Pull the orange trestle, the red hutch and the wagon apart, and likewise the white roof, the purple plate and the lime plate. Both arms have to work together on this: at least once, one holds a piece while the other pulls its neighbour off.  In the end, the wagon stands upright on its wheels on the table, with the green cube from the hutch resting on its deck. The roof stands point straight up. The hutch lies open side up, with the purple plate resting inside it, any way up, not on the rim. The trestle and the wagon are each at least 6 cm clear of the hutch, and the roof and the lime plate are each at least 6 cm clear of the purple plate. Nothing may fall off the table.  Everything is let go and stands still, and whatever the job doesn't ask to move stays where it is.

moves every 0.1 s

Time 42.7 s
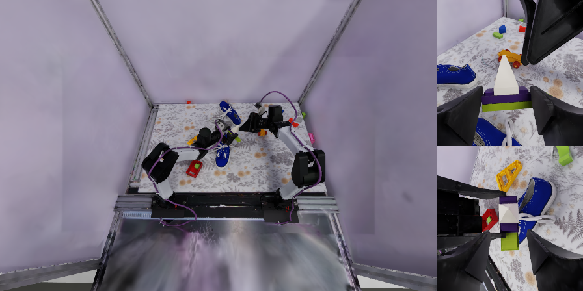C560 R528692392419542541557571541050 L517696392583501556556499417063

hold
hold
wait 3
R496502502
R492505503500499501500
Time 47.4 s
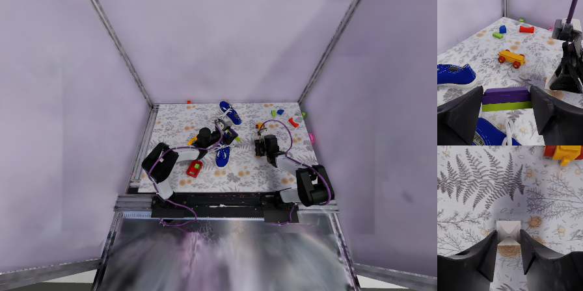C560 R557733381481565573597502524031 L517696392583501556556498417063

R499517514510500501490
R499507514510499501490
R499501512509499501490
R500501507506499500490
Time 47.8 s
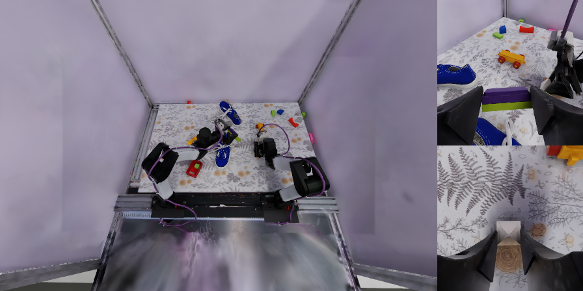C560 R557738384480561577597501524031 L517696392583501556556499417063

R500501504504499500490
hold
hold
hold
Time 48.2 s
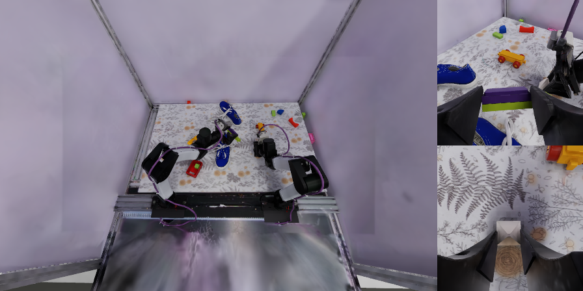C560 R556738385480559578597501524031 L517696392583501556556498417063

hold
hold
R500501499500499499522
R500500499500500500522
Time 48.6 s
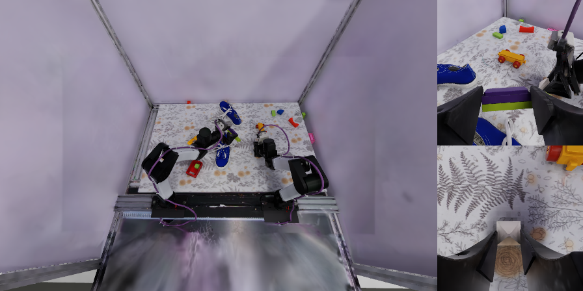C560 R556738384480558579597500525040 L517696392583501556556498417063

R500500499500500500521
hold
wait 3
R500494500
R500488500
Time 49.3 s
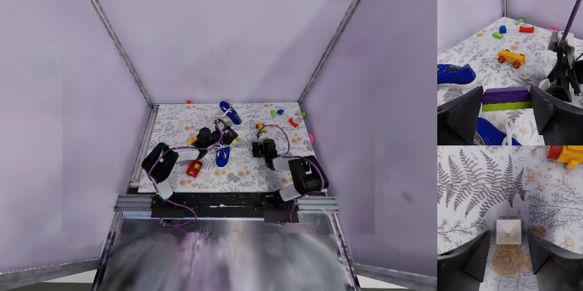C560 R557738384480559578597500525051 L517696392583501556556498417063

R500473498
R500458497
R498440497500499503500
R495429497498497506500
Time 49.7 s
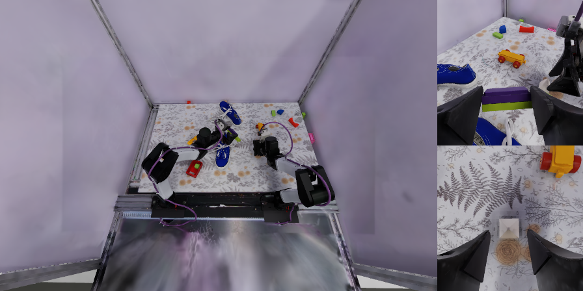C560 R557727384479556580597500525051 L517696392583501556556498417063

R487439491492493516500
R480454483486488524500
R474469477481484531500
R466473473480481535500
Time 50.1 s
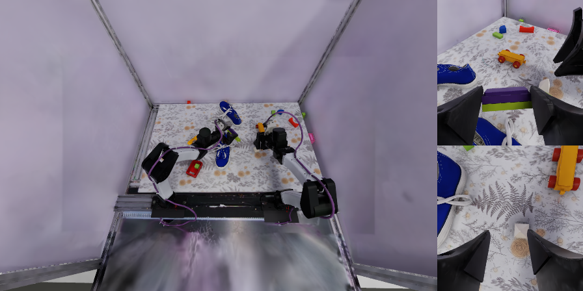C560 R553712382462555574593520532051 L517696392583501556556498417063

R461466474482480538500
R458460476483479540500
R460459478484480539500
R463460480485481537500
